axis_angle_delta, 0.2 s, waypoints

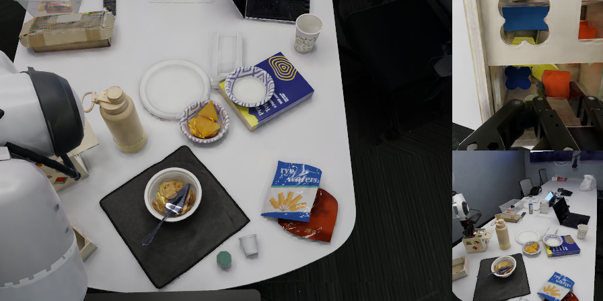R 488 302 114, -1 0 -100, -89 -46 1, 29. Camera 12 -212 1087, 45 -1 -90, -2 -100 0

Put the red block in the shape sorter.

position: 0.2 0.0 -0.4; rotation: -0.06 -0.66 0.75 0.8; gripper: 0.0
